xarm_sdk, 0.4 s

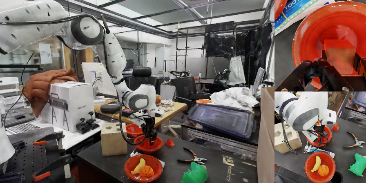R 657 19 55, 2 1 -100, 15 99 1, 46. Camera 153 -585 525, 56 80 -21, 82 -58 -2
arm.set_servo_cartesian([657.0, 19.2, 54.8, 179.4, 1.0, 171.5])
arm.set_gripper_position(445)

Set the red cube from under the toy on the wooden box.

arm.set_servo_cartesian([626.9, 48.6, 166.2, 179.8, -0.3, 179.7])
arm.set_gripper_position(56)
